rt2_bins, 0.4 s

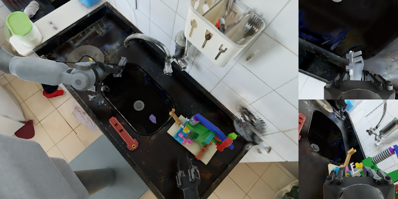R 415 -228 324, 59 73 -34, 64 -17 75, 44. L 515 302 253, 68 15 -72, -41 89 -21, 28. Camera 293 -157 1080, 23 25 -94, 73 -68 0

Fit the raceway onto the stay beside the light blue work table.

0 132 144 128 117 102 155 126 118 82 135 128 120 91 255
